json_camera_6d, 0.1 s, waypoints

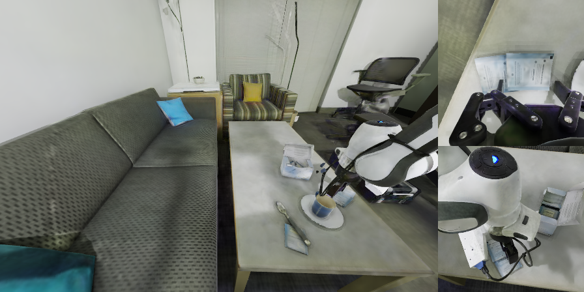R 513 215 605, 6 83 56, -88 31 -37, 87. Camera 521, -2 -84 -54
{"arm": {"position": [0.513, 0.215, 0.605], "rotation": [0.478, 0.465, -0.746, -0.876, 0.314, -0.365], "gripper": 0.087}}

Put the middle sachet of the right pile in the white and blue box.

{"arm": {"position": [0.512, 0.216, 0.608], "rotation": [0.478, 0.466, -0.745, -0.876, 0.313, -0.367], "gripper": 0.087}}
